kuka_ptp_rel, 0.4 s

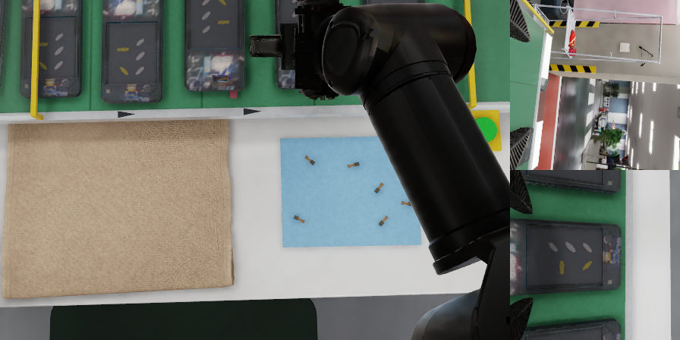R joints -74 -32 79 -52 -107 52 -33, 615 -258 43, 34 0 -94, 0 -100 0, 94. L joints 21 19 8 -112 25 -2 5, 497 362 165, 100 9 -4, 9 -99 8, 95. Camera 341 -201 840, 12 2 -99, -2 -100 -3

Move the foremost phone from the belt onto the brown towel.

R: PTP_REL {A1 0.04, A2 -2.41, A3 -2.22, A4 -6.37, A5 -5.16, A6 0.57, A7 -7.59}
R: GRIP(94.6)
L: GRIP(94.6)
